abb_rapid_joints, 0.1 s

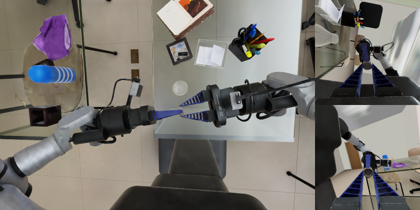R joints -52 -50 96 -83 -20 -71 -55, 218 15 214, -15 95 29, 96 21 -19, 28. L joints -17 70 -62 -115 5 -37 -39, 217 27 214, 20 -98 -3, 19 1 98, 28. Camera 306 -1 757, -13 17 -98, -3 -99 -16
T_ROB_R: MoveAbsJ [-51.9,-50.2,96.1,-82.9,-19.6,-70.5,-54.9], vmax, fine, tool0;
T_ROB_R: g_MoveTo 28.2;
T_ROB_L: MoveAbsJ [-17.5,70.2,-62.1,-114.8,5.2,-37.3,-39.5], vmax, fine, tool0;
T_ROB_L: g_MoveTo 28.2;

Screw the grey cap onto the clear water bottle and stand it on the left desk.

T_ROB_R: MoveAbsJ [-52.0,-50.2,96.2,-82.9,-19.7,-70.6,-54.9], vmax, fine, tool0;
T_ROB_R: g_MoveTo 67.1;
T_ROB_L: MoveAbsJ [-17.4,70.2,-62.1,-114.7,5.2,-37.4,-39.4], vmax, fine, tool0;
T_ROB_L: g_MoveTo 0.0;
